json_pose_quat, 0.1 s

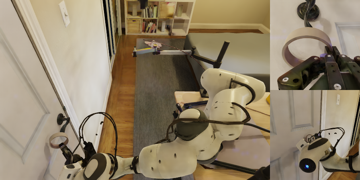R 803 154 98, 70 -69 -16, -10 12 -99, 7. Camera 434 540 859, 0 -72 -69, -100 0 0
{"arm": {"position": [0.803, 0.154, 0.098], "rotation": [0.255, -0.290, 0.704, -0.596], "gripper": 0.007}}

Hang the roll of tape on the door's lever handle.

{"arm": {"position": [0.796, 0.148, 0.082], "rotation": [0.236, -0.282, 0.711, -0.600], "gripper": 0.000}}
